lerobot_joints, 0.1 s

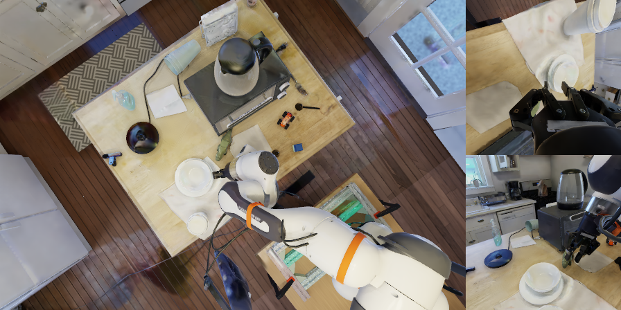R joints 19 6 0 -141 56 156 -6, 493 195 116, 18 41 -89, 38 81 45, 41. Camera 493 142 1126, 3 -3 -100, -62 -78 1
{"j1.pos": 18.6, "j2.pos": 6.1, "j3.pos": 0.4, "j4.pos": -141.4, "j5.pos": 55.6, "j6.pos": 156.2, "j7.pos": -5.6, "grip.pos": 46}

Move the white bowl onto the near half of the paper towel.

{"j1.pos": 18.6, "j2.pos": 11.6, "j3.pos": 1.3, "j4.pos": -136.9, "j5.pos": 58.6, "j6.pos": 157.6, "j7.pos": -8.2, "grip.pos": 31}
